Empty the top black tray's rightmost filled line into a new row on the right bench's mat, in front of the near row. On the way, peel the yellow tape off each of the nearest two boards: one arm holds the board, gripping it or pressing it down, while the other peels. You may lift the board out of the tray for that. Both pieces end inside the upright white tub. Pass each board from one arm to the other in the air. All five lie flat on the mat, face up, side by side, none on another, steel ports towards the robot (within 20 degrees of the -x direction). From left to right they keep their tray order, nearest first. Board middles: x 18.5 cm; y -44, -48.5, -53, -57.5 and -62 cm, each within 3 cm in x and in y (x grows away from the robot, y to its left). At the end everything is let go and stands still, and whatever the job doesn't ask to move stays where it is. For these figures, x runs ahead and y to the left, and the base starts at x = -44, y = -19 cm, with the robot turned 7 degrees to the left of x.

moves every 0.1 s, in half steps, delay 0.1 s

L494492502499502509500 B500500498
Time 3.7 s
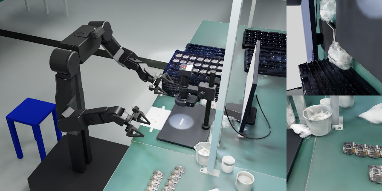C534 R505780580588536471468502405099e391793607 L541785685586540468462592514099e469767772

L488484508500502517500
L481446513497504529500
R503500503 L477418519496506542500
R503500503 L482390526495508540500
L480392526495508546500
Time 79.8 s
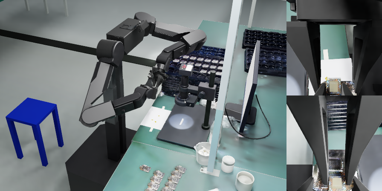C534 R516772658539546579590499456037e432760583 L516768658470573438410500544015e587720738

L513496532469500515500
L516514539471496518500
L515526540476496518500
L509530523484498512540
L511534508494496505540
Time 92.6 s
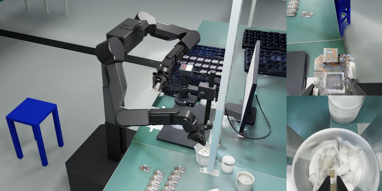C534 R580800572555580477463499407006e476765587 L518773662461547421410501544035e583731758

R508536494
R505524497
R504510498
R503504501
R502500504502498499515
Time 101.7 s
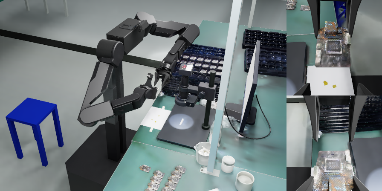C534 R515770655542543580589498454037e428758583 L524771671461551423411499545046e582722770

R474536390496538506490 L617472582521492488500
R473552373496548511490 L631476579521490483500
R479560364495556509490 L636482581524486484500
R478562362495558509490 L635486584520486486500
R476562363498558510490 L635486584517488485500
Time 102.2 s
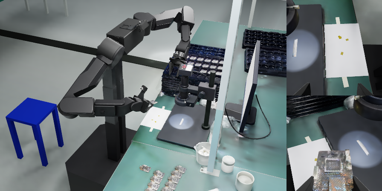C534 R509777629567545559567499426037e405746588 L548765693467567434410498544046e572701793

R476560363499558507490 L635492588518488487477
R474562362499560507490 L635490588515488489477
R472562363499560507490 L636492590515486489487
R471560365501558506490 L638494594516486488500
R468562364501558506490 L632496590516488488500
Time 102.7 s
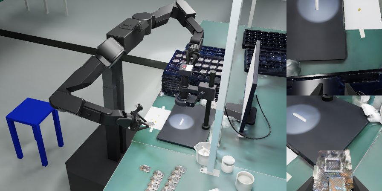C534 R505789597586547521523500403037e392746600 L575764715473579445409498541021e564694803

R467562365499558507490 L627496585515486489500
R467560365499558507490 L603510566511488490500
R471556365500556504490 L581522548506490490500
R483552371498550501490e533558522 L543538521502496495500
R485554381498544501490e540558514 L520554504
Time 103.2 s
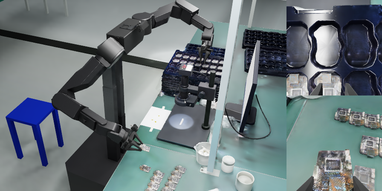C534 R498802567584551479476500403037e392754608 L597769733483586452406501535022e563693804

R485562403501532502490 L506554495
R486566420499520503490 L505542493
R489564441499512503490 L506524495
R495560458502506504490 L506514495
R497546475 L508502494
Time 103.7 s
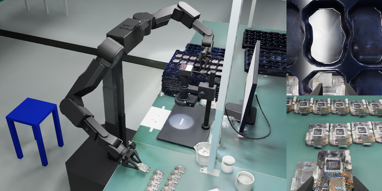C534 R496815548578550462457499410037e400763609 L598780734482586453406500535022e566697801

R498534481 L508498494
R500520487 L508496494
R501514488 L508496494
R504506489 L506496495
R505502491 L506496495
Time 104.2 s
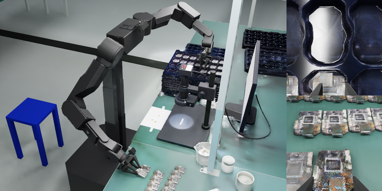C534 R495821546577552462456499410037e402764607 L598780734482586453406500535022e566697801

R505500491 L505498496
R505500491 L503498496
R505500491
R504500494
hold
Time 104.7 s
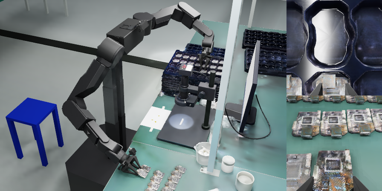C534 R495821546577551462456499410037e403764607 L599780733483586452406501535022e566697801

hold
hold
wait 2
L504508498
L505514497
L504522500
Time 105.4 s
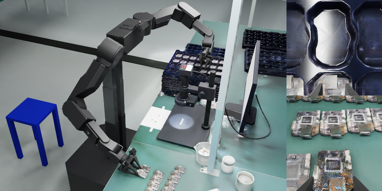C534 R495822546577552462456499410037e403765607 L599780733483586452406501535022e567697800

L501524502
L502522504
L499518503
L499518503
L497518504
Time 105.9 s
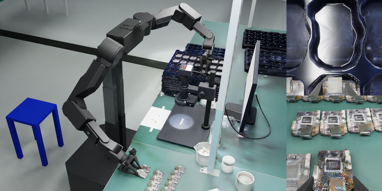C534 R495822546577552462456499410037e403765607 L600784732483586452406501535022e568699799

L497514504
L497508504
L497508504
L497508504
L497508504
L496508502
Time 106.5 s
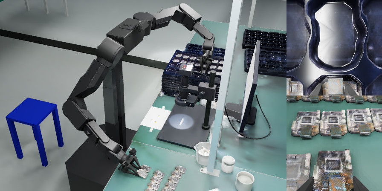C534 R495822546577552462456499410037e403765607 L600785732483586451406501535022e568699799

L498506501
L498504501
R500500500500500500514 L496504502503500501485
R500500500500500500508 L495504503501500502485
R500500500500500500507 L496504502501500502492
L496506502501500502495
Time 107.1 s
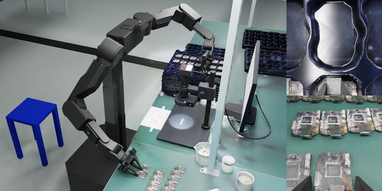C534 R495822546577552462456499410043e403765607 L600785732483586452406501535013e568699798

R498496501 L496506502500500500495
R498494501 L496506502501500502495
R493478503 L496504502
R487464506 L496502502
R485436520498494496500 L499492503
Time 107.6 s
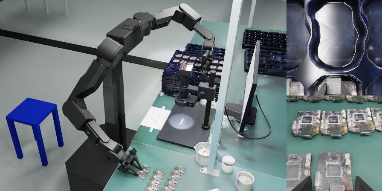C534 R496820546576552462456499410044e402764607 L600785732483586452406501535013e569699798

R477428531499490498500 L503482501
R486422553498478501505 L504458500
R499420572497468499505 L507438497
R510428595498456496505 L510416493496500495490
R513440607499450498500 L504410500496498495490
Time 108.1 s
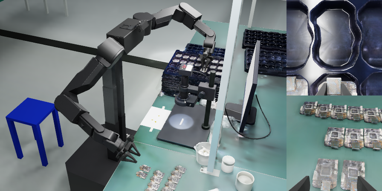C534 R494805557582551475471500404048e393755607 L600779732481587454406499535013e568697799

R515446615501448497500 L485420487494500496490
R518444616501446497500 L467432473495500498504
R517448618502444499500 L431458449494504501490
R517448618499444498500 L413472433493506499495
R517450623501446497500e509468463 L384486420491510504495
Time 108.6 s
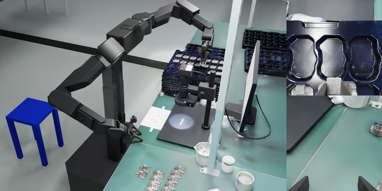C534 R499792583586549514516500401049e390743600 L594765725484586452406501533013e565692802

R516452626502446499500 L377492415491510504495
R517448625502444499500 L371494411491510504490
R522442620500442496500 L362500411492514506490
R525438617501444493500 L360498407491514509490
R522442620502444495500 L366498409493512508490
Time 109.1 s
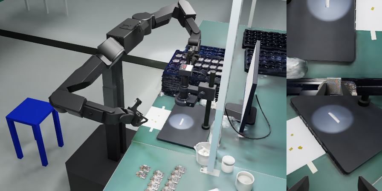C534 R503781611571548552559501419049e398737588 L570765704483583447406502534013e568694797

R518446620500444496500 L368500410493514508490
R519446618502446495500 L367500408492514506490
R519458613502456495500 L374502407492512506490
R520470606502464495500 L376500407490514507490
R519482595505478497500 L382498406489514505490
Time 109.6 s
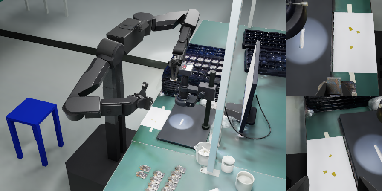C534 R508772636544549575586500450049e417740576 L543768680478579443407500537013e582702774

R520492579505488497500 L386498406491512504490
R509496556505492497500 L397498419491510504490
R507492539505496496500 L408498429491510504490
R502494519 L440498453495506503490
R497494512 L464496466495504503490
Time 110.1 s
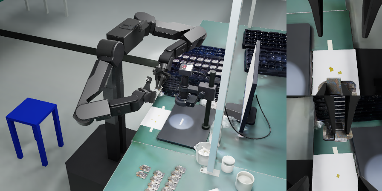C534 R513771649539547579590500456049e427750577 L519769660472575441409500542013e588717741

R496494511 L488494484e497516484
R496494511 L501496493
R496494511 L505494497
R495494509 L507494497
R496496506 L507494497
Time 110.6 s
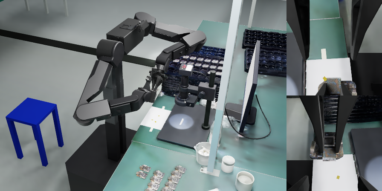C534 R512771650539546580590500456049e427751578 L515769657470574440410499544013e587721735

R497498504 L508494498
L506496499
L504496498
L503498501
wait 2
R503502505
R503502512
R505504524
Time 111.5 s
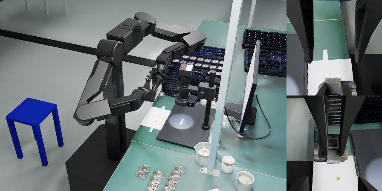C534 R513770651539546580590499456049e427752578 L515769656470574439410499543013e587721735

R506504531501498502500
R508502531
R513500527
R510500517
R508500512
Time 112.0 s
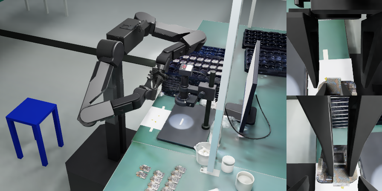C534 R514772657538546580590502456049e430757581 L516769656470574439410499543013e587720735

R505500502
R504498500
R504498498
R504498498
R504498498497500499460
